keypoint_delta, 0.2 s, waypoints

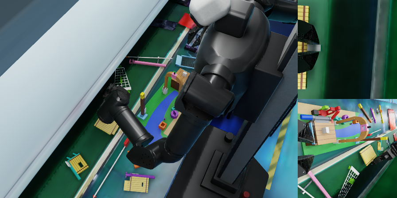R 216 1075 1070, -58 57 -58, -70 0 71, 22. L -236 1207 751, -45 86 23, 43 -1 90, 13. Camera 1265, 0 83 56, 100 0 0

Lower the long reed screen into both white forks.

R500500500497500503503500497 L524487476476487497487487520
